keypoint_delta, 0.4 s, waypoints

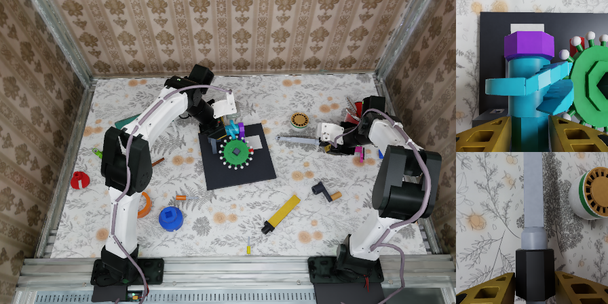R 301 885 539, -42 84 35, 14 -32 94, 27. L -38 839 566, 49 87 4, 18 -5 -98, 26. Camera 965, -2 87 50, 100 2 0

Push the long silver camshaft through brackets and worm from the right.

R467479545474459558458465502 L499500501495502524505499473
